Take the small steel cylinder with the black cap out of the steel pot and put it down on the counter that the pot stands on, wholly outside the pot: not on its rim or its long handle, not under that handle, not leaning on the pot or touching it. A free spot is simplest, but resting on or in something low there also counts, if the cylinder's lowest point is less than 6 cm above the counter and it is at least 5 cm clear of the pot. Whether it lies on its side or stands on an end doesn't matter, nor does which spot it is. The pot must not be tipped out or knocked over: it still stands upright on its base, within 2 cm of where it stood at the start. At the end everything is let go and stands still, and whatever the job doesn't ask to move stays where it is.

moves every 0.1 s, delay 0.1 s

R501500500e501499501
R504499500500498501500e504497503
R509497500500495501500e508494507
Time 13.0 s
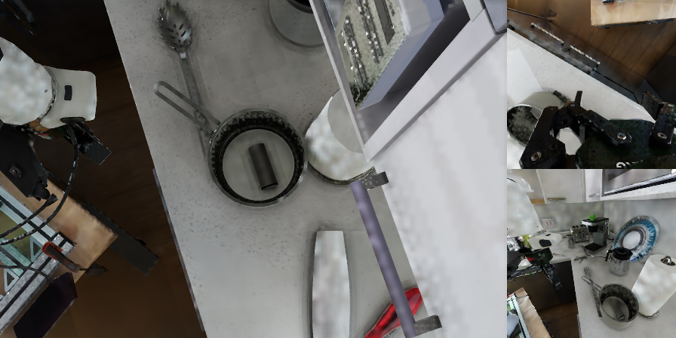C582 R433775304515599494429515568087e314695260

R516495501500492502500e514490512
R525493501500489503500e522485518
R533492501501487504500e530481524
R541493500501484504500e537478530
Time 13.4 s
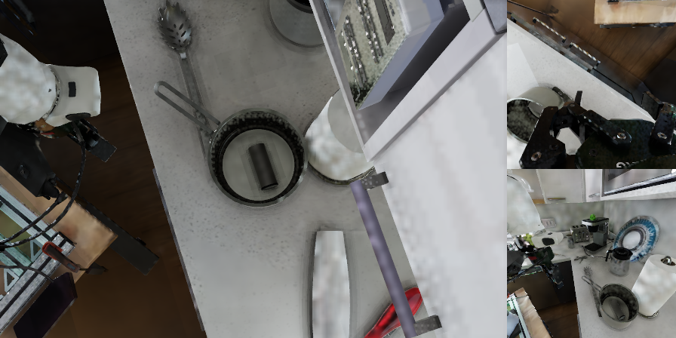C582 R436773305514599495422514561087e317693263

R547494500500482504500e543476534
R553495499500480504500e549477536
R558497499500479504500e555478538
R562499498500478504500e560481538
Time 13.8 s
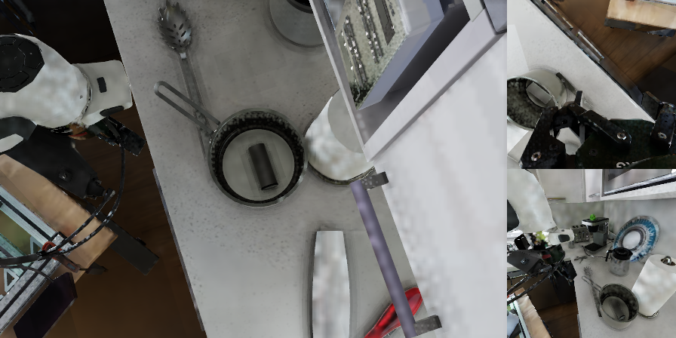C582 R447771305512599498412512545087e326688270

R565502497500477504500e564484539
R568505495499476503500e566488538
R570508494499475502500e568492537
R570510493499475501500e568497535
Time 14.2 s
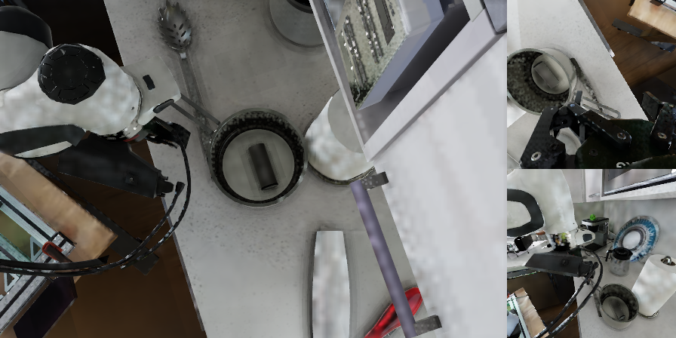C582 R463772303510599500403510523087e341684279

R570513492499475501500e568501533
R568515491499475501500e567505530
R566517491499476500500e564509527
R563518491499478500500e561512524
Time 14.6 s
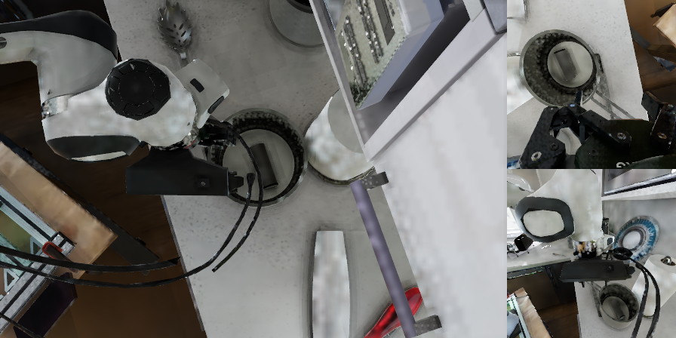C582 R478776301509600501400509501087e355684286

R559518491499479499500e556514521
R553517492500481499500e551515518
R548515493500483499500e544515515
R541512493500486499500e538514512
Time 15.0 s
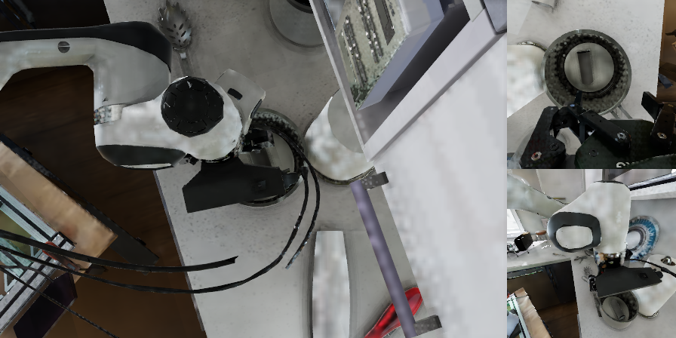C582 R492782298509600502402509480087e369686291

R534509495500489498500e530512509
R526506497500492498500e522509506
R519502498501495499500e515506504
R514499499501497499500
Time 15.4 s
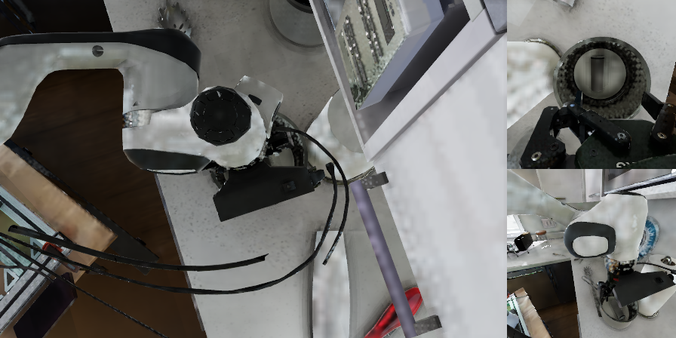C582 R499786297509600502405509470087e376689293

R511497500
R509497500
R508498500
R508498500
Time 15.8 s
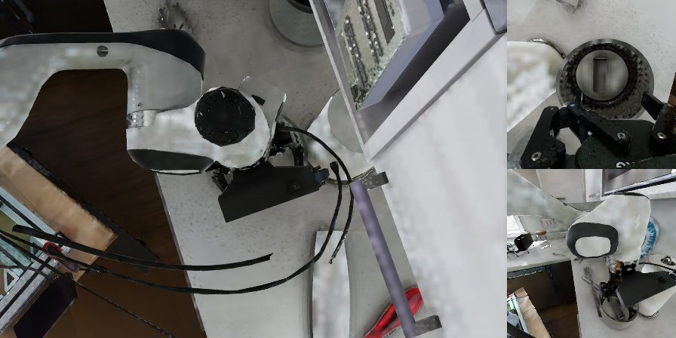C582 R500786297509600502405510469087e378690294

R507499500
R505500500
R503500500
hold
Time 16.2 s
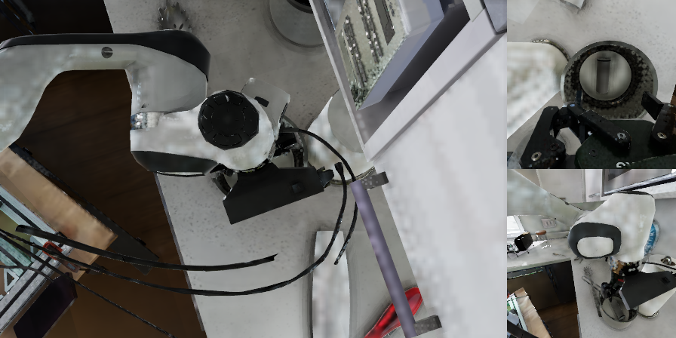C582 R502785296510599503406511468087e379690294

hold
R498499501
R497499500
R497500500
R497500500
R498499500
R498499500
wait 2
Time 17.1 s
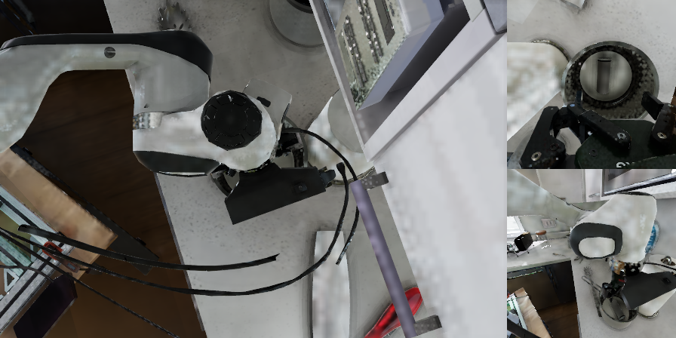C582 R502786296510599503406510468087e379690294

R500511503502500501467
R502524505503500503467
R503538506504501504470
R505549505503501504480
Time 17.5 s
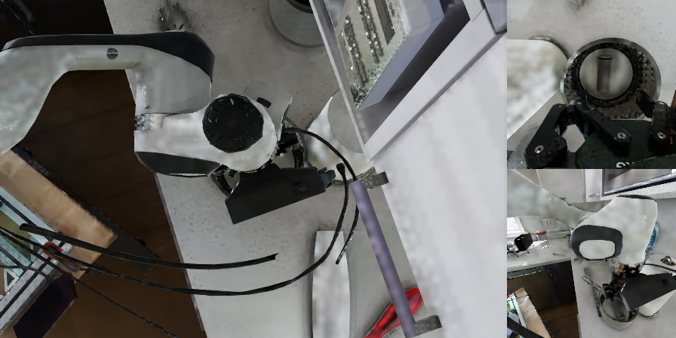C582 R502788298508600506405510469069e380691294

R507548504502501503489
R509546503
R510540502
R509534502
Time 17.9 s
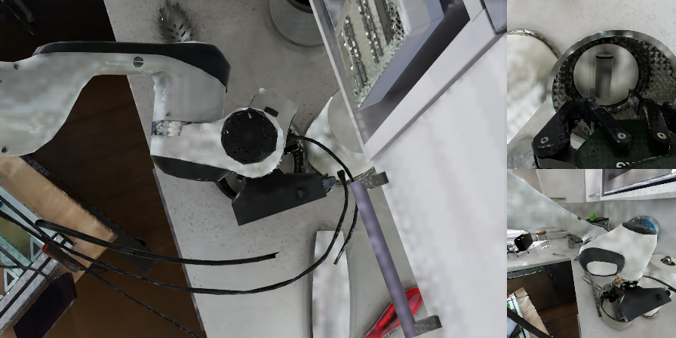C582 R502801299503600508405505470053e387694296

R507526501
R506522500
R505519500
R504518499
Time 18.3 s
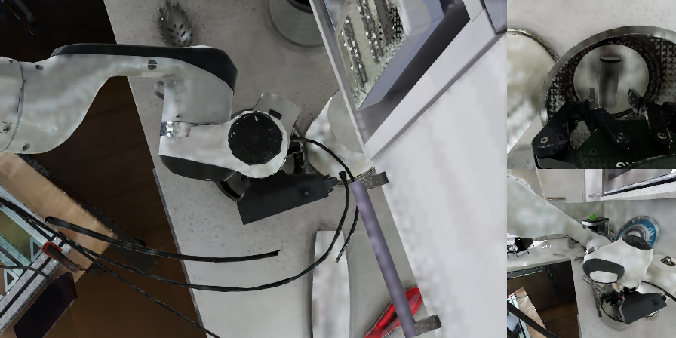C582 R503808300503600508405505470053e390697297

R503517499
R503516499
R502512499
R502512499
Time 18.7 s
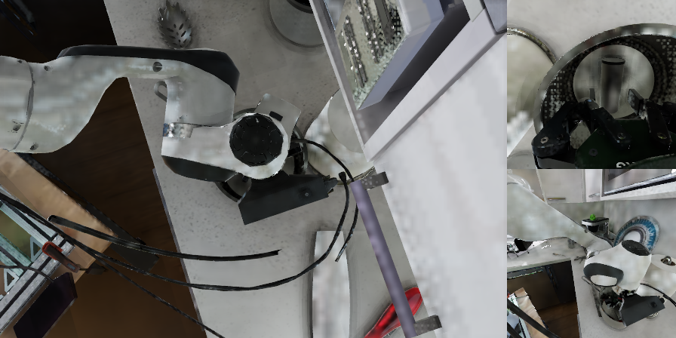C582 R503812300503600508405505470053e392698298

R502512499
R502512499
R502511499
R502509499
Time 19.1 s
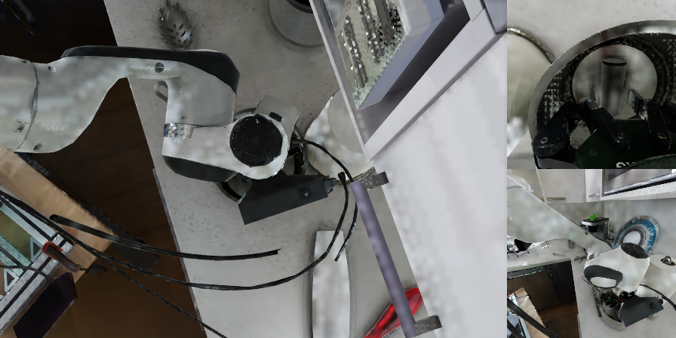C582 R503814301503600509405505470053e393699298

R502507498
R502505498
R502505498
R501504499
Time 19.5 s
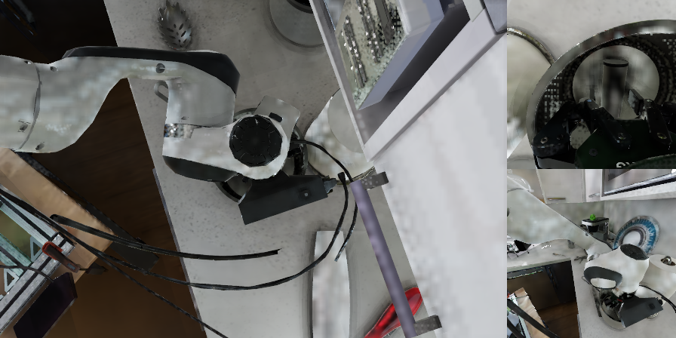C582 R504815300504600508405506470053e393699298

R500503500
hold
hold
hold
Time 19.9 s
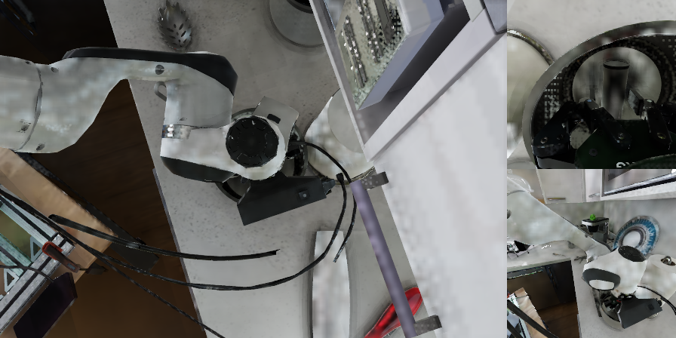C582 R504816300505600508405507470053e393699298

hold
R499499500501500501460
R499499500501500501460
R499499500500500501460
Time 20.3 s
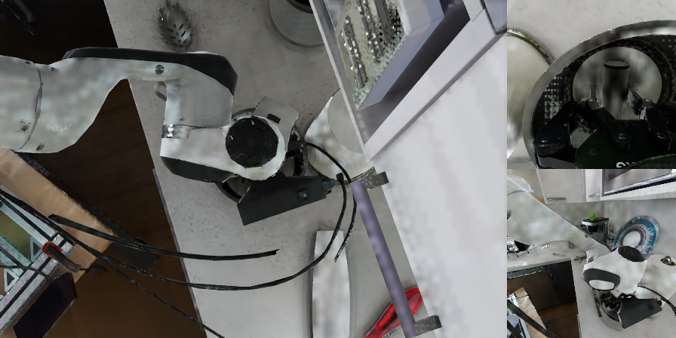C582 R504816300505600508405507470046e393699298

R499499499500500501460
R499499499500500501468
R499499499500500501468
R499499499500500501468
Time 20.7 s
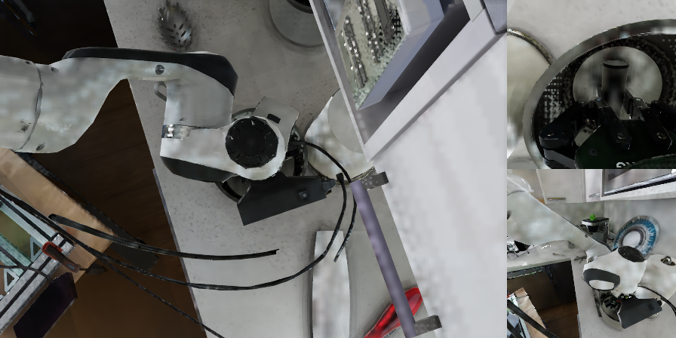C582 R504816301505600509405507470032e393699298

hold
hold
hold
hold
R500487499
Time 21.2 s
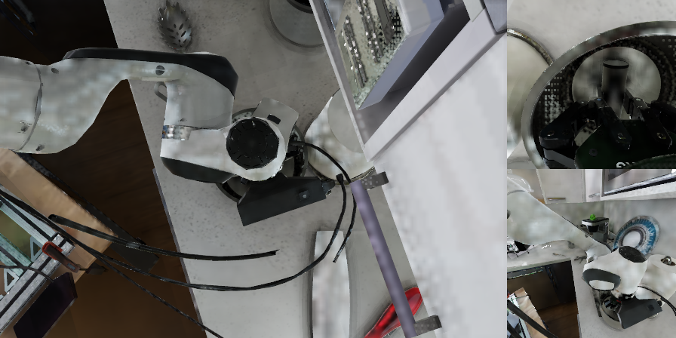C582 R503816300504600509405507470032e393699298

R500476498
R499455496
R498439493500500498490
R495426493499500497490
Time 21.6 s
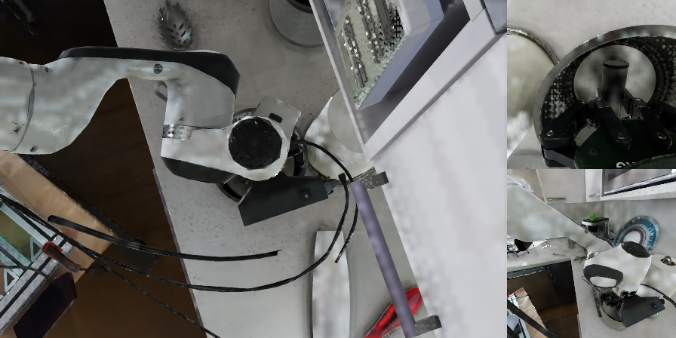C582 R504808300504599510405507470032e390697297

R491420495499500496490
R487436510499501497490
R485455525
R484472536
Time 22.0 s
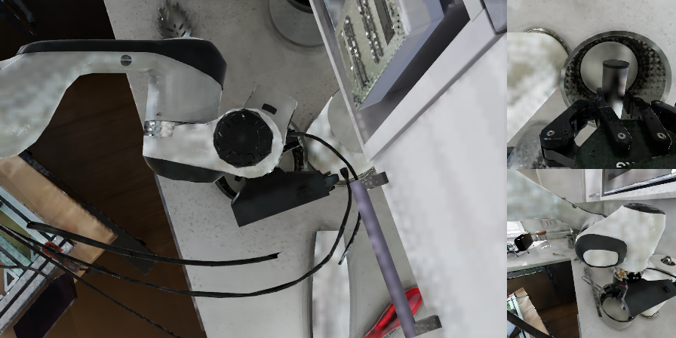C582 R502788300507599512406510469032e382692294

R488488530497501499490
R488498532497502499490
R487502534497502500490
R486502539497502499490
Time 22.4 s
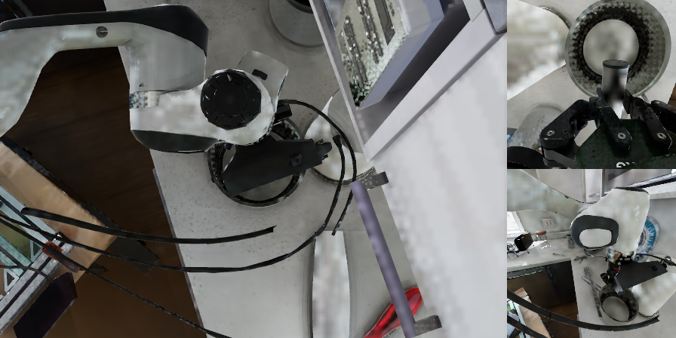C582 R499783312506599512406510469032e378690296

R488501531497502499490
R488501533498502498490
R488501535498502498490
R487502540498502497490
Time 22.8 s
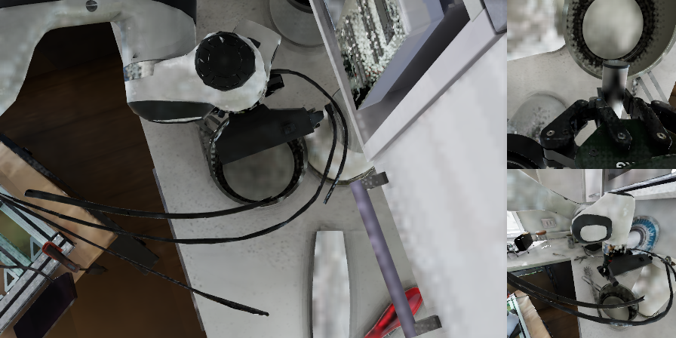C582 R496783322505599512406508468032e377690297

R490502532498502497490
R490507533498502497490
R491512533498502497490
R490516537497502497490
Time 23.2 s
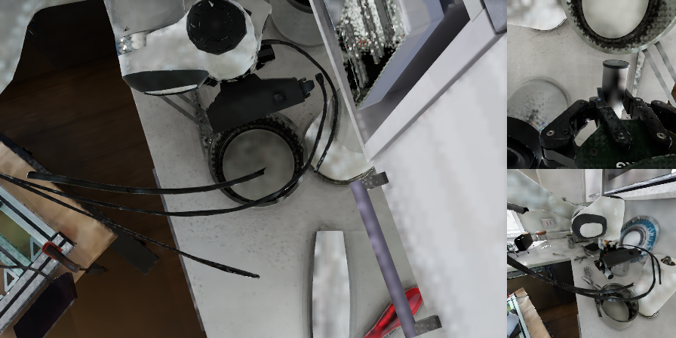C582 R492784334504599512405508468032e376690299

R494514529497502497490
R497524523497502497490
R500534518498502497490
R501544516497502498490
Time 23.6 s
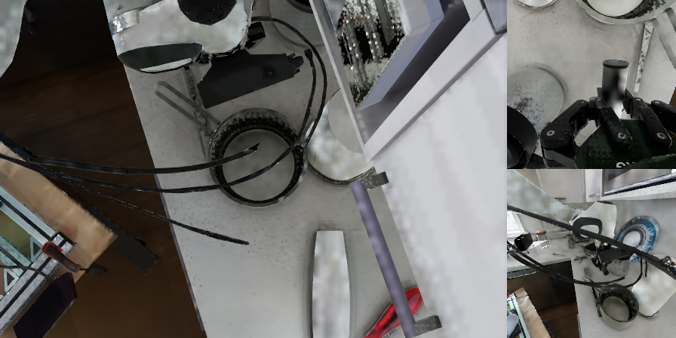C582 R489788343504599511406507468032e376690301

R502537512498502498490
R503539510498502498490
R504538508499502498490
R503538507499503498490
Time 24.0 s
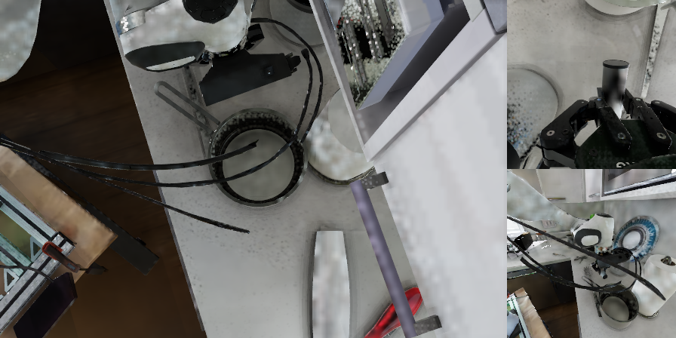C582 R488800346502600509405505468032e380692304

R503529507500503498490
R503526507500502497490
R503522507501502497490
R502520507501502497490
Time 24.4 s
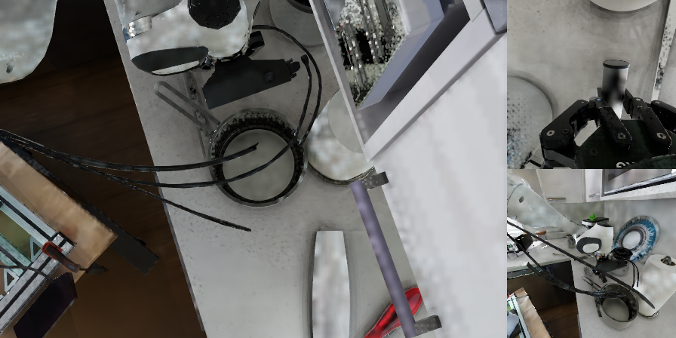C582 R488808346502600508405504468032e383694306

R502518507501502497490
R502516507501502497490
R502512506501501497490
R502511506501501497490
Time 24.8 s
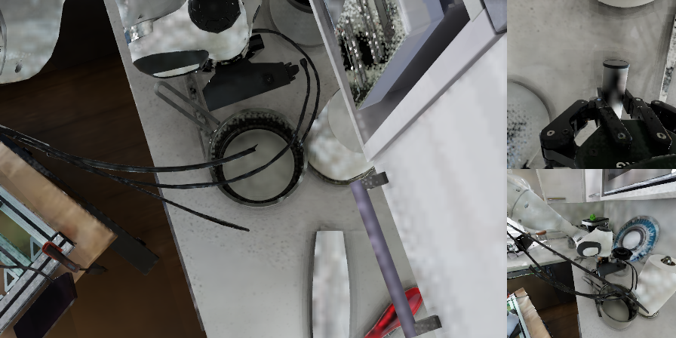C582 R488813346502600508405504469032e385696307

R502511506501501497490
R502512506
R502513506
R502511506
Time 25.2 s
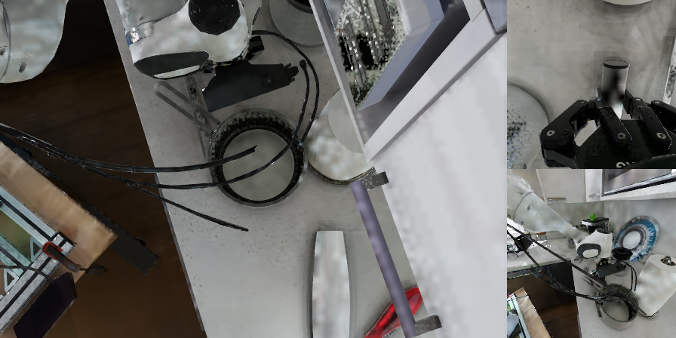C582 R488815346502600508405505469032e385696308

R502508505
R502506505
R502504505
R502503505
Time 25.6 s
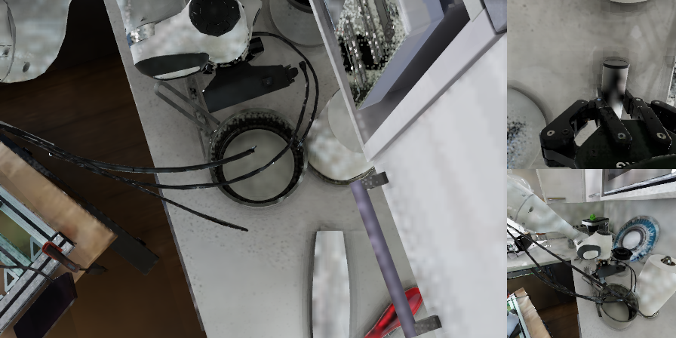C582 R488817346502600508405504469032e386697308

R502503505
R501503504
R500503503
R500501502
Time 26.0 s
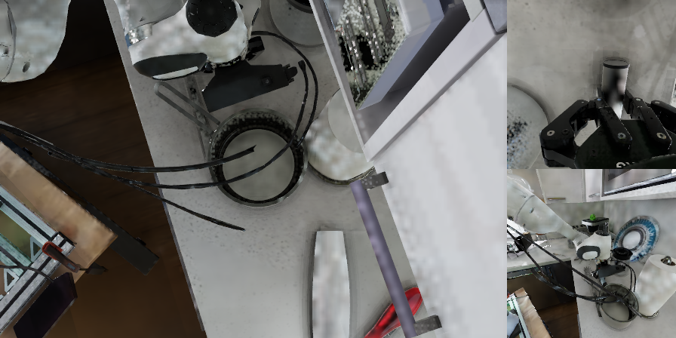C582 R489817347504600509405507469032e386697308

hold
hold
hold
hold
R501499500500501500540
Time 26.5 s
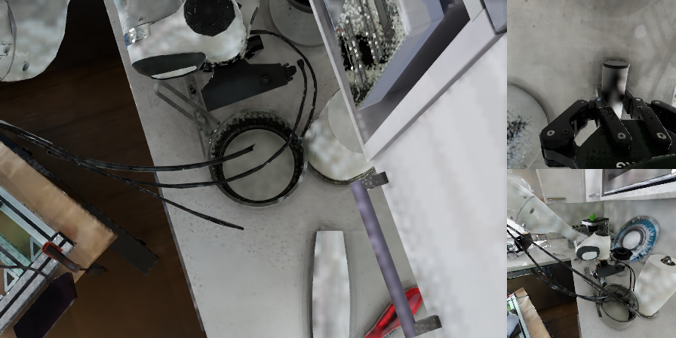C582 R489818348505599509405507469032e386697308

R501498499500501500540
R500496499500501500540
R500495499500500500540
R500485499500500500538
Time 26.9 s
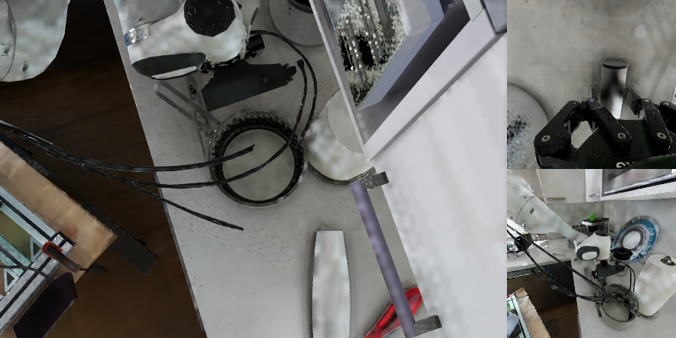C582 R489818347505599509405507470053e386696308

R499475498500500501529
R498459496499500501520
R495447494499500501511
R493442493
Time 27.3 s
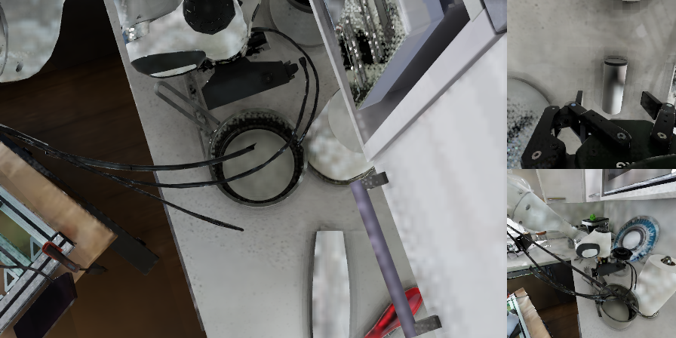C582 R490812348506599510405509470086e384695307

R492443491
R492461491497500502500
R494478492497500502500
R495493492496500502500
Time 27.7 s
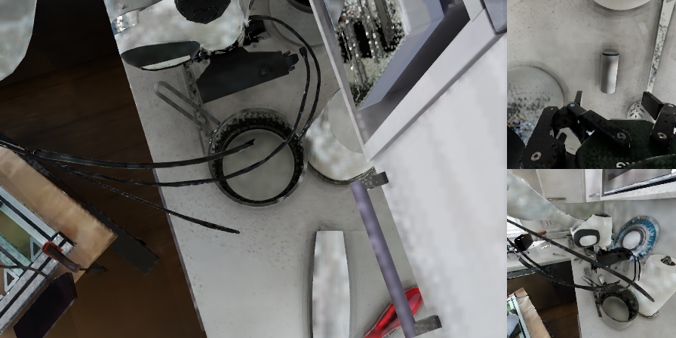C582 R489796347506599512405510470087e378691304

R496500493496500502500
R497501493496500502500
R497501493496500502500
R498500495497500501500
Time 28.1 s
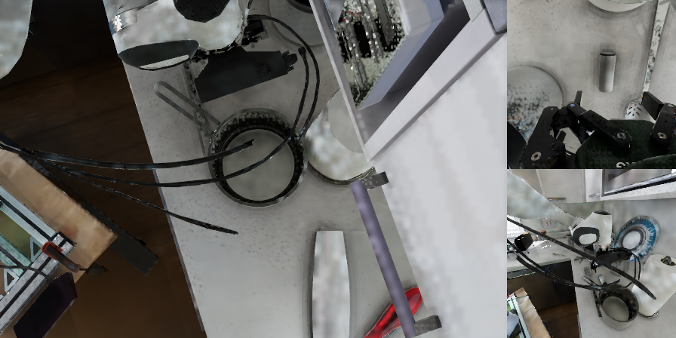C582 R488796347505599511405509470087e377691303

R500499497
R501498499
R501498500
hold
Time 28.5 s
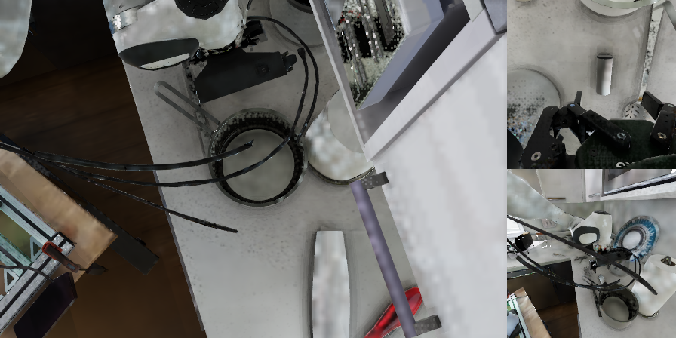C582 R488796345505599509405507470087e377691303

hold
hold
hold
hold
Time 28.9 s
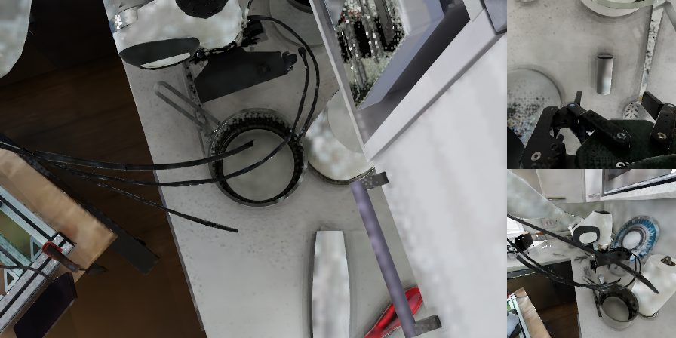C582 R488795345505599509405507470087e377691303

hold
hold
hold
hold
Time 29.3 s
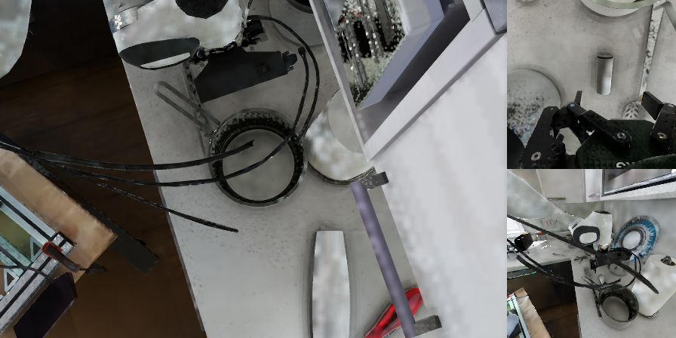C582 R488795345505599509405507470087e377691303

hold
hold
hold
hold
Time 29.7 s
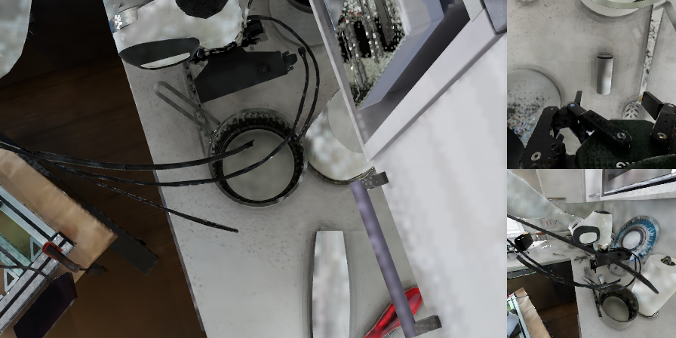C582 R488795345505599509405507470087e377691303

hold
hold
hold
hold
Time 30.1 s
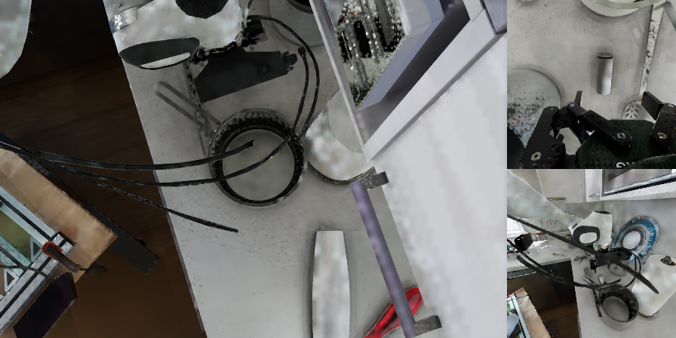C582 R488795345505599509405507470087e377691303

done
